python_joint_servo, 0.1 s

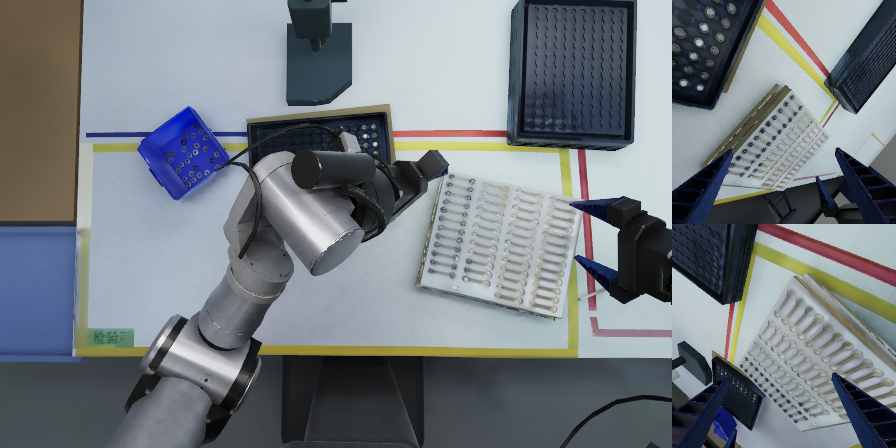R joints 1 -34 -33 -113 -64 96 -31, 314 -371 144, 41 27 -87, -81 -33 -49, 103. L joints -38 1 -20 -99 33 91 9, 376 -110 158, 20 -55 -81, 56 -61 55, 103. Camera 300 5 765, 4 3 -100, 0 -100 -3
right.servo_j([0.010, -0.602, -0.574, -1.969, -1.121, 1.679, -0.538])
right.gripper.move(0.103)
left.servo_j([-0.663, 0.021, -0.344, -1.722, 0.583, 1.587, 0.152])
left.gripper.move(0.103)

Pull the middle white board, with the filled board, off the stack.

right.servo_j([-0.020, -0.636, -0.585, -1.861, -1.136, 1.738, -0.447])
left.servo_j([-0.721, 0.015, -0.381, -1.616, 0.629, 1.573, 0.005])
